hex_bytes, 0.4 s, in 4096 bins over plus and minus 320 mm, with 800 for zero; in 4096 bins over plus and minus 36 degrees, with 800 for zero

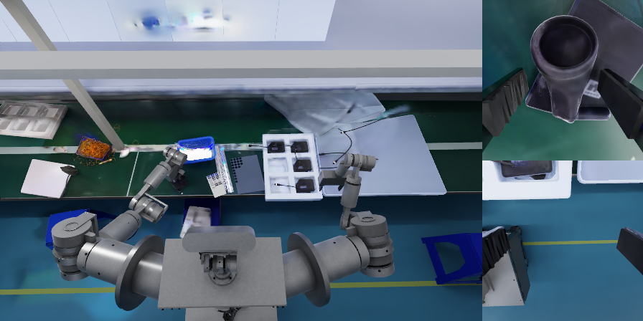R 495 1308 555, 3 100 -4, 100 -3 0, 96. L -383 1519 730, 1 100 0, -44 0 -90, 60. Camera 1563, 1 87 49, 100 -1 0

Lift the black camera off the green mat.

80080080080080080000080280481680080080060D
